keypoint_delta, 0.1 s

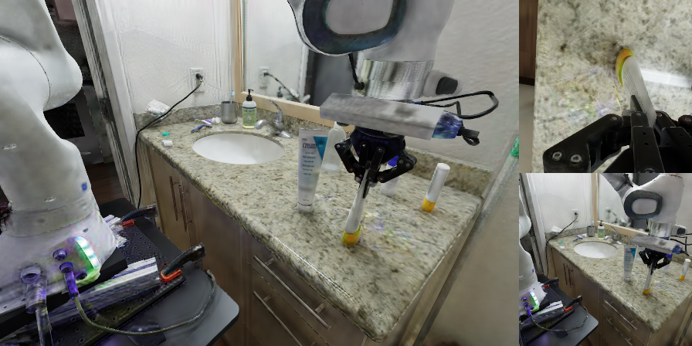R 196 217 380, 3 100 6, -76 -2 65, 2. Camera 330, 1 44 90, 100 -2 0

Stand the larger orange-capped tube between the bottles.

R499474506501500502509501497
